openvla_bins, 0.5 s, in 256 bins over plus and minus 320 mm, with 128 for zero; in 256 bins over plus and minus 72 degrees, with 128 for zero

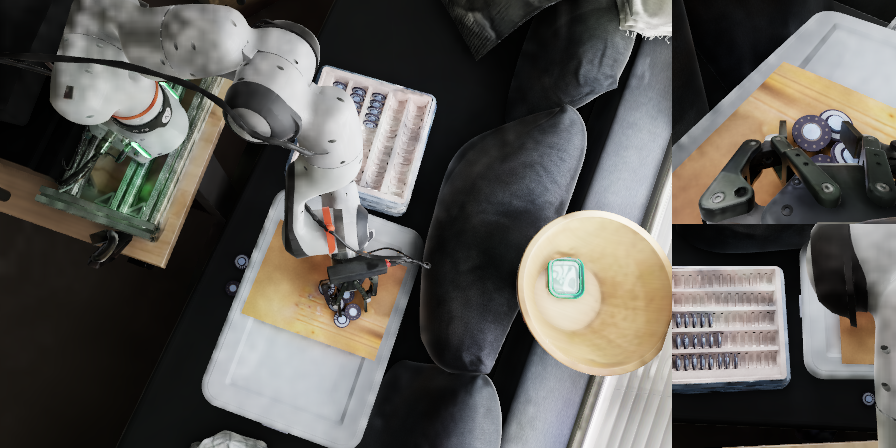R 41 213 1354, 10 89 44, -98 17 -13, 60. Camera 1200, 0 -22 -98

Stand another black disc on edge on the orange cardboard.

128 128 128 128 128 128 175
